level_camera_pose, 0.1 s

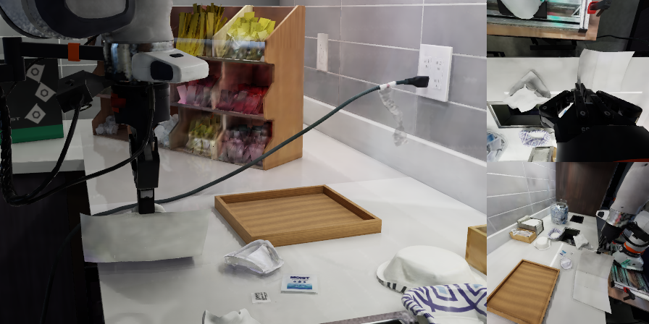R -132 255 741, 0 100 1, -27 -1 96, 9. Camera 395, 0 26 97, 100 0 0
R467564435500600501473499596009

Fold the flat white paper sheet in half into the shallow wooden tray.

R463546443500600500474500597000
